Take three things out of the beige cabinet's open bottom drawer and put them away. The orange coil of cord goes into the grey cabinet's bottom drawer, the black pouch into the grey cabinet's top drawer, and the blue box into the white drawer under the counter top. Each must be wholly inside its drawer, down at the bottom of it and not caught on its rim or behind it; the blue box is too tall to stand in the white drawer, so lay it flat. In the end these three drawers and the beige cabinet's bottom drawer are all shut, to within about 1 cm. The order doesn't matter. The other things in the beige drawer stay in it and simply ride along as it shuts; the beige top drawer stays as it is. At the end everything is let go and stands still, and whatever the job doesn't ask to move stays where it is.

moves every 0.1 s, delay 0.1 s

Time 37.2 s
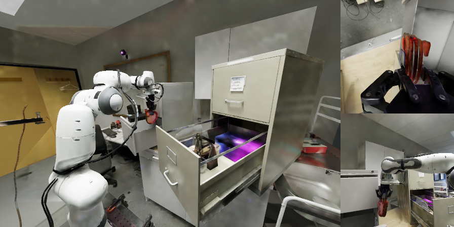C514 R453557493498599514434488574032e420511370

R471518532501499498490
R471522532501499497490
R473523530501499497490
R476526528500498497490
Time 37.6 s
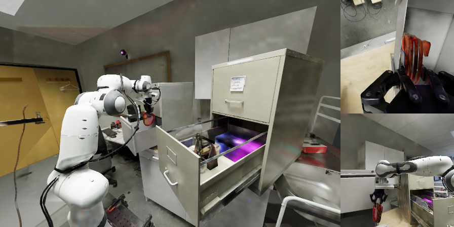C514 R446564499497599513433489573032e420514375

R478528526500498497490
R480528525500498496490
R482531523500498496490
R482533521500498496490
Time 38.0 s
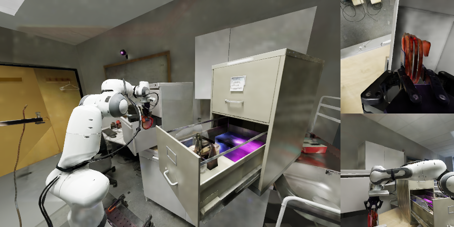C514 R439577506498600510431492572032e420518381

R483535520500498496490
R487524515501498496490
R488525514500498496490
R488527513500498496490
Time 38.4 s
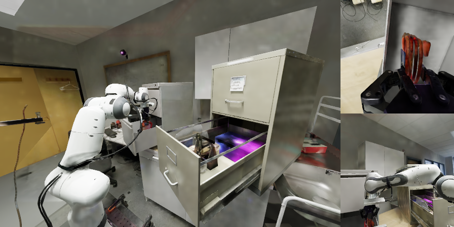C514 R436587510499600508430494571032e420521386

R487532514500498496490
R488526513500498496490
R487528513500498496490
R487528513500497496490
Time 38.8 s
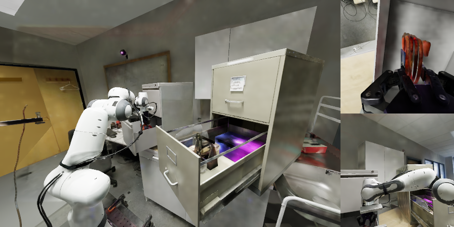C514 R434599513500600504428497569032e419525391

R487528514500497496490
R488523514501498496490
R490519512501498496490
R492514510502499497490
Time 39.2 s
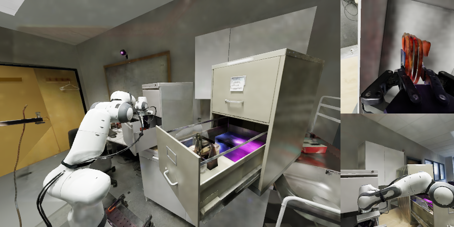C514 R431610515502600502427500568032e419529394

R494509508502499497490
R495505507502499497490
R496503506503499497490
R495502505503499497490
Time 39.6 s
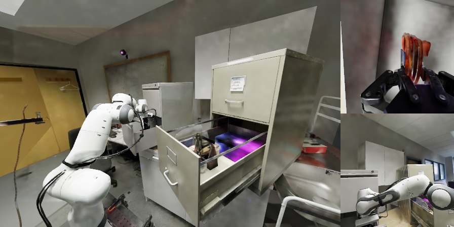C514 R431615516502600501426500568032e419531396

R495502504503500497490
R495503503502500497490
R495503502502499497490
R495501501502499497490
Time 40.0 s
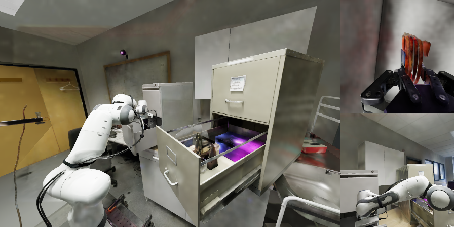C514 R431617517502600502426500568032e419532397

R495500501502499497490
R495500501502499498490
R495500501502499498490
R495500501502499498490
R495500501502499498528
R495500500502500498528
R496499498501500498528
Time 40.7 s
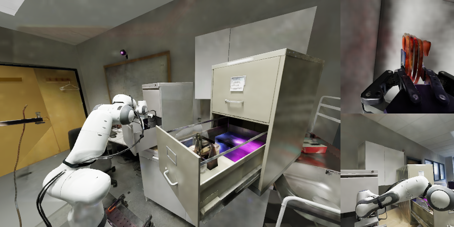C514 R430617519503600504426500567039e419532397

R498499496500500499521
R500498495499500499513
R501498495
R501498496
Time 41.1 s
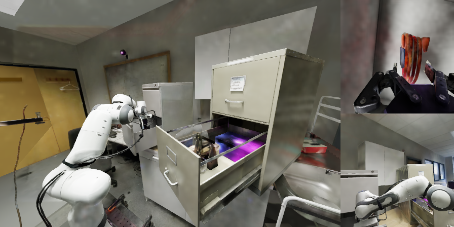C514 R429617518504600504426501567060e419531397

R500499497
R501500498
hold
hold
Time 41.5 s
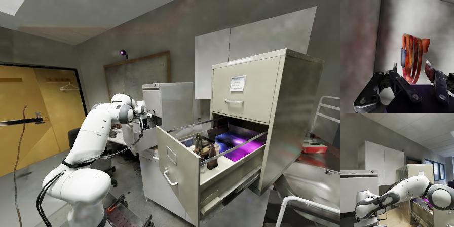C514 R429617518505600504426501567060e418531396

hold
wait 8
R497476499
R495453497
R485435490501498496494
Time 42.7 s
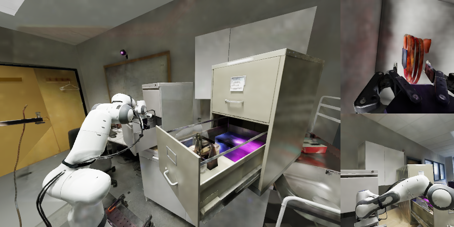C514 R430614517505600503426502568060e418529395

R474428483502497493494
R464430475502496490488
R459435470502496489493
R458440465501496488488
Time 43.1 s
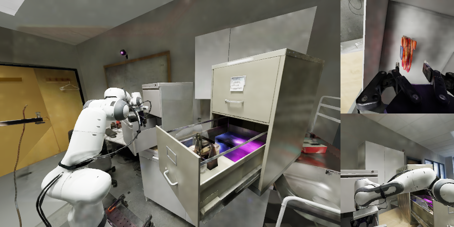C514 R422591512513599505424506565046e413522388

R460443463501495487494
R461445463501495487488
R462446463501495487493
R464458464502495488491
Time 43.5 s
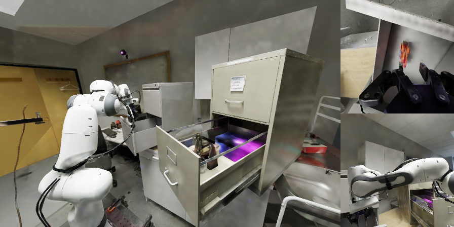C514 R410572503526596507423516561033e407515378

R466470465502495489500
R469481467502495490500
R470494466502494489500
R470502465502493489500
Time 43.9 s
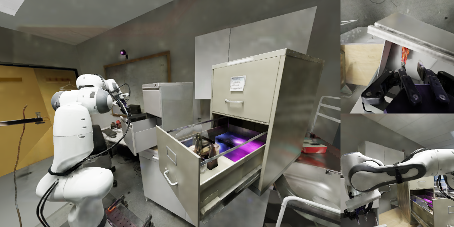C514 R401563495535593511422522559029e403510370

R470508464502492489500
R474521468502491487490
R480532473503489486490
R486533482502491489492
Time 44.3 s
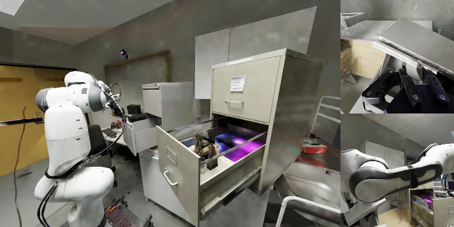C514 R392565485545588514422532553023e401507363

R494540489502491490486
R499543495502491490486
R502547498501491489488
R500538498501492492500
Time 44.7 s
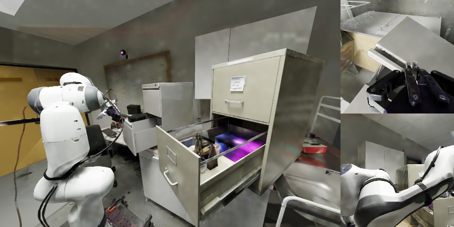C514 R392577481556581518423543547005e399506359

R500532502501493494495
R501527507501493495495
R504519511500494496500
R506514514500494498500
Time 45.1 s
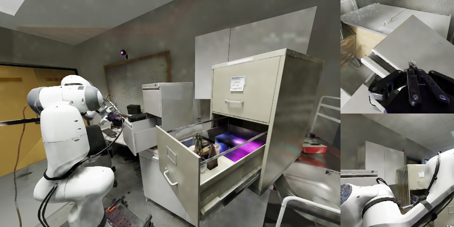C514 R394584481561576520425549544000e399506359

R509510517500495499500
R512507519499495499500
R519506524497492496500
R527505531496488492500
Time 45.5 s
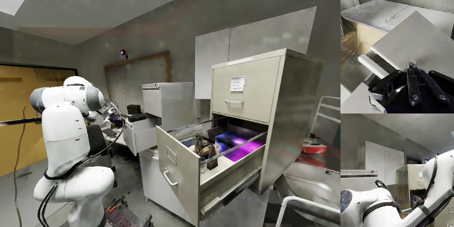C514 R397586483564574522425552542000e400507361

R537505539495486489500
R544505544494485488500
R543505544494486489500
R542504545493486489500
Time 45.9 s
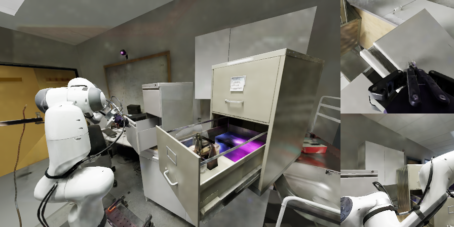C514 R407586490570567526429563531000e401508364

R542504545493485488500
R539504544493485488500
R540503545493485488500
R540503546493485488500
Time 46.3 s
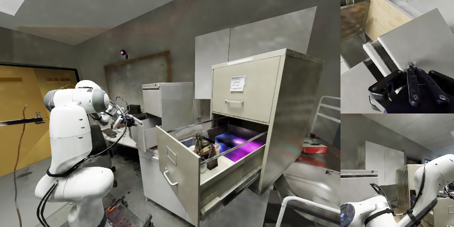C514 R419586499575558531435573520000e402510369

R538503545493485489500
R539503546493485488500
R539502547493484488500
R537502546493485488500
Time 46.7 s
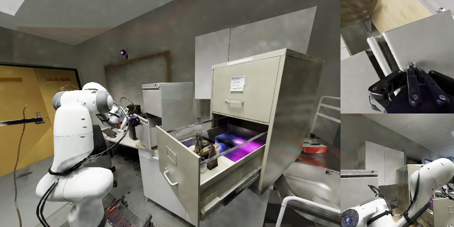C514 R430586507579550536444582508000e404512373

R538502547493485488500
R538502548492485488500
R537502547493485488500
R536502546493485488500
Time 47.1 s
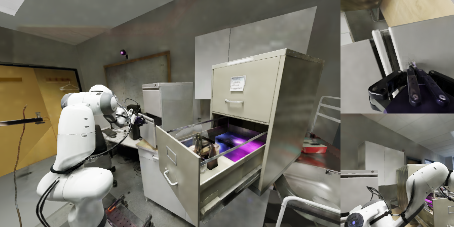C514 R441586516580542543455589497000e407514378

R533503543493486489500
R529503539494488491500
R524503535494489492500
R518503531495491494500
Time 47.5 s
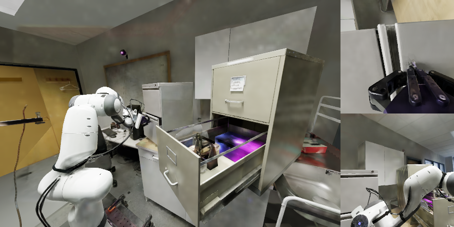C514 R450586522580536548464593490000e409516381

R513503527496492496500
R509504524497494498500
R508504522497495499500
R508504522498495499500
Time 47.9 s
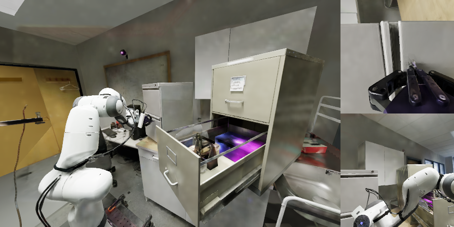C514 R454585526580533550469594487000e411518384

R508504522498495500500
R509504521498495500500
R510505521498496500500
R510505521498496499500
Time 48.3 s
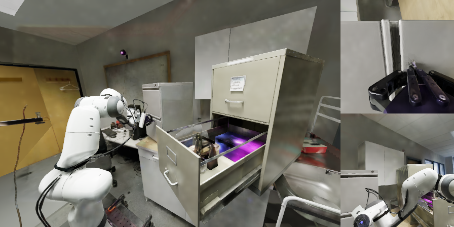C514 R455585527579533551469594487000e411519385

R508505519498496499500
R507504519498496500500
R507504519498496500500
R507504519498496500500
R507504519498496500500
R507505519498496500500
R507504519498496500500
R507504519498496500500
R499497508499496499500
R491490498499496499500
R485485491499496499500
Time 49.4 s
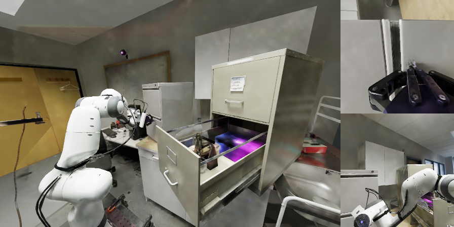C514 R456585528579533551470594486000e411519384

R483466488501496496517
R481450487503496492517
R483438487504497489529
R484433487504497488520
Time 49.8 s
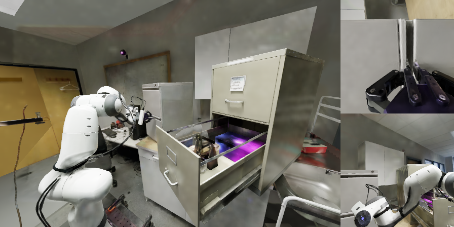C514 R453574527580527554475596489015e410516380

R485433488504497488527
R486434489504497488518
R488434490504497488529
R488435491504497487524
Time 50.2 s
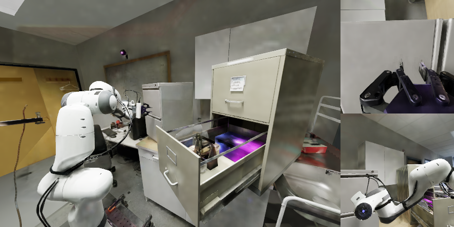C514 R450548524582510557488599499045e408511373

R488435492503498487521
R488435494503498487512
R489434497504498488510
R489433499504498488506
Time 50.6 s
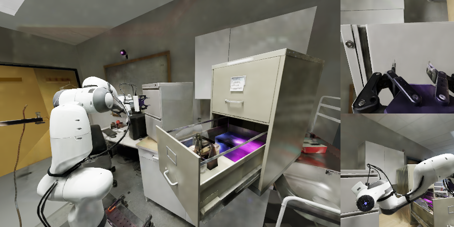C514 R449529522582497558500600505066e407509368

R490432501504498487511
R490432502504498487507
R490433503504498487511
R490433503504498488506
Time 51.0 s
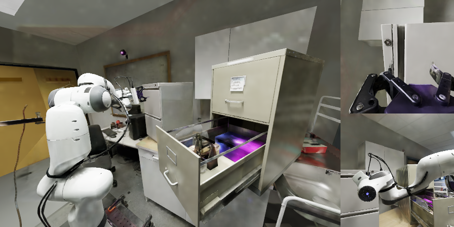C514 R447503520579480558514598514079e407508364

R492455504501499491505
R494477506499499495500
R495496507497499497500
R495504508496499498500
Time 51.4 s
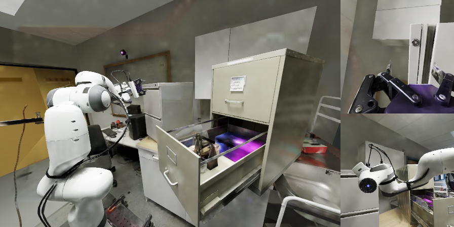C514 R446491519578473557520596518083e407507363

R495505508496499498500
R495506508496499499500
R495505508497499499500
R496504508
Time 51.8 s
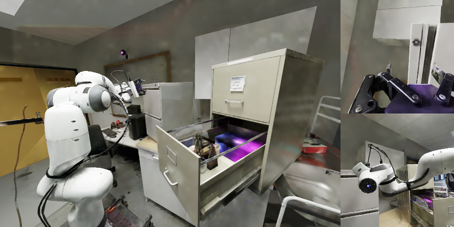C514 R446491520577473558521596516083e407507364

R497502506
R498500504
R499499502
hold
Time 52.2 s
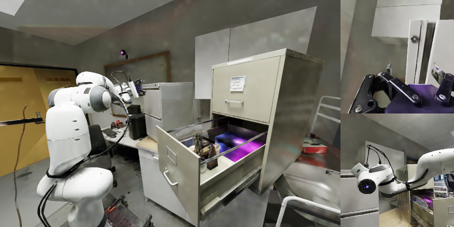C514 R445492521577474558521596515083e407508365

hold
hold
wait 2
R512499508
R523497517
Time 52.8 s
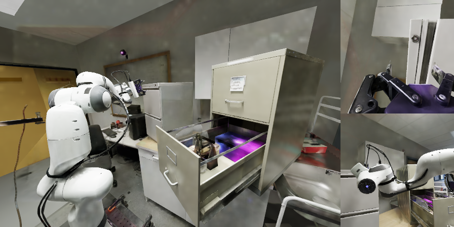C514 R445492521577474559521596515083e407508365

R532495522
R536494525
R531495523
R525495520
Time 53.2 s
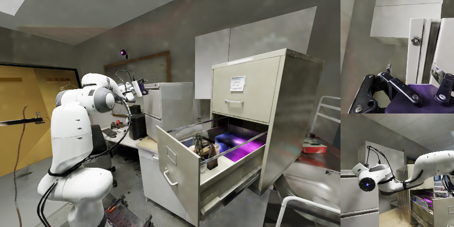C514 R454491527577474559521597515083e409510370

R518496517
R515496514
R513497511
R512497508
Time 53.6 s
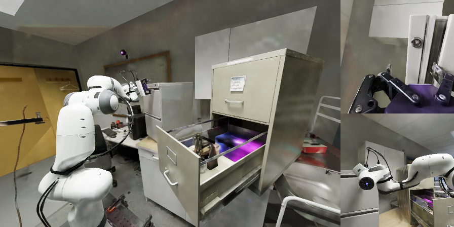C514 R458490531577474559521597515083e410513375

R510496506
R508496504
R506495502
R505494501
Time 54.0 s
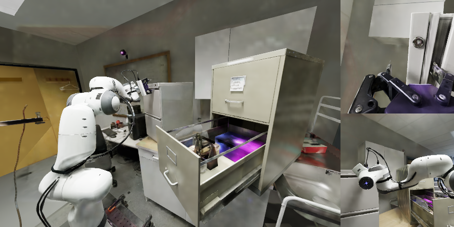C514 R459489533577474559521596515083e411514377

R505493501
R506493501
R506492501
R506489500
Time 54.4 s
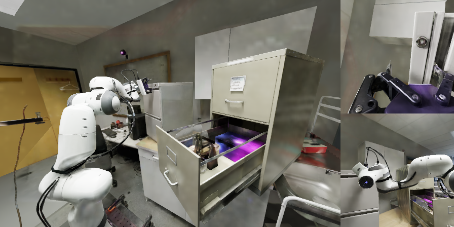C514 R459488533576473559522596515084e411514377

R505481500502500499500
R504473499505500496500
R501467497507500494500
R499461495508500491500
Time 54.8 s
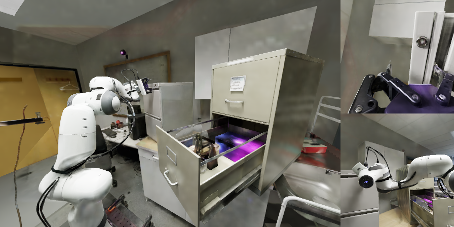C514 R459488533577474559522596514084e411514377

R492461490508500492500
R486461484509500493500
R477462477509500495500
R467462469509500495500
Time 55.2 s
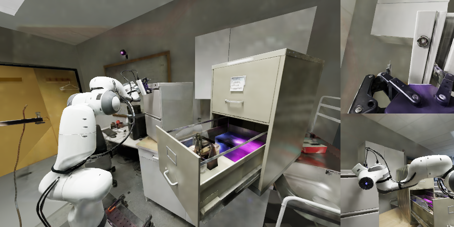C514 R459488533576471559525596514084e411514376

R456462460508499496500
R447462453508499496500
R452462458507498496500
R455462460507498496500
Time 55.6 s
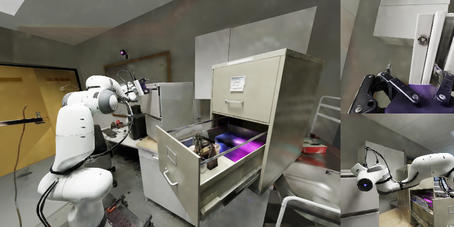C514 R453488529576470557526595515084e409512373

R453462458507498497500
R449462455507498497500
R456462460508498497500
R452462457507498497500
